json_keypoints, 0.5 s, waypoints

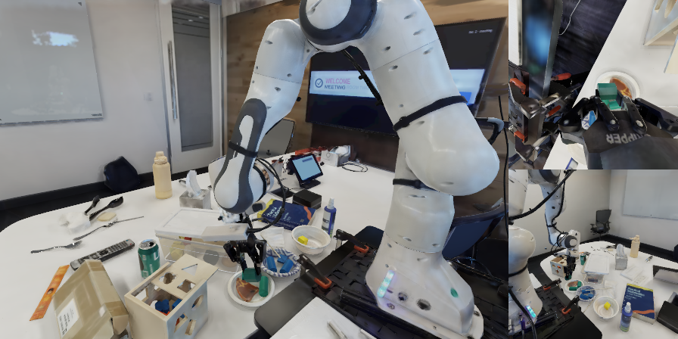R 332 167 108, -34 -8 -94, 86 37 -34, 40. Camera -93 579 633, 68 -65 -33, -68 -73 4
{"arm": {"points": [372.0, 176.4, 220.6, 305.6, 155.4, 118.3, 357.6, 178.0, 97.7]}}

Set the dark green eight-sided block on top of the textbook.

{"arm": {"points": [459.6, -27.9, 263.3, 408.0, -31.2, 154.5, 421.5, -17.1, 149.5]}}
